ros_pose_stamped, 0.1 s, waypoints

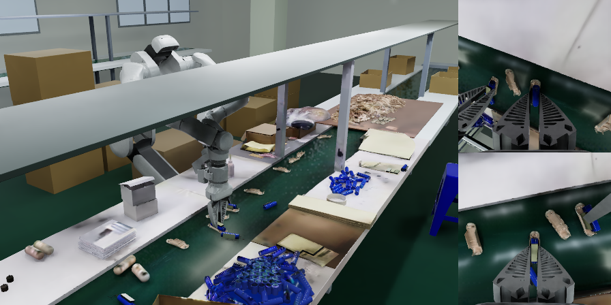R 538 -326 29, -1 0 -100, 19 98 -1, 16. L 476 -172 36, 45 -14 -88, -24 93 -28, 23. Camera 1361 -1474 828, -52 78 -34, 83 56 0
right_pose: {position: {x: 0.5383, y: -0.3255, z: 0.0291}, orientation: {x: -0.095, y: -0.995, z: 0.003, w: 0.007}}
right_gripper: {position: 0.0163}
left_pose: {position: {x: 0.4758, y: -0.1723, z: 0.0358}, orientation: {x: -0.153, y: 0.957, z: -0.111, w: 0.219}}
left_gripper: {position: 0.0235}

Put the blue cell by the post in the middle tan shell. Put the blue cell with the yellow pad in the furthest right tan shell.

right_pose: {position: {x: 0.5396, y: -0.3260, z: 0.0299}, orientation: {x: -0.095, y: -0.995, z: 0.002, w: 0.007}}
right_gripper: {position: 0.0094}
left_pose: {position: {x: 0.4769, y: -0.1729, z: 0.0379}, orientation: {x: -0.152, y: 0.957, z: -0.112, w: 0.218}}
left_gripper: {position: 0.0096}
